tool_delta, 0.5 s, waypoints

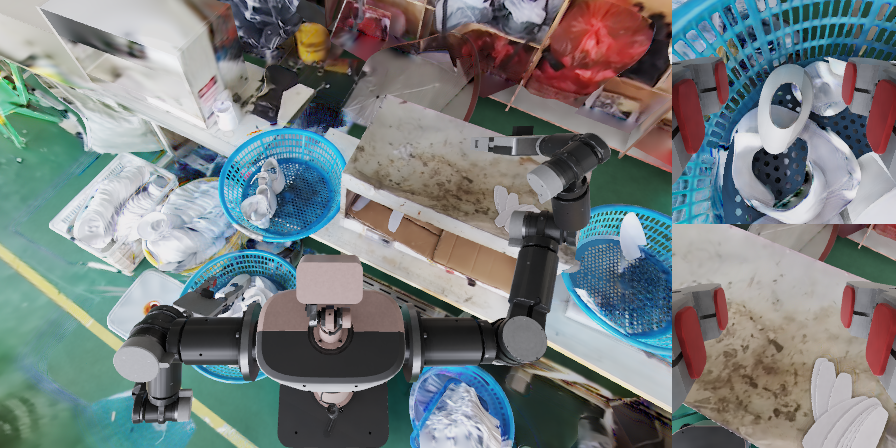R 457 832 708, 0 75 67, 100 0 -1, 106. L -450 1495 513, 25 71 66, 94 0 -35, 106. Camera 1028, 0 88 47, 100 0 0

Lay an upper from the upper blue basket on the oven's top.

R498500502500499500499 L629424505520522504501
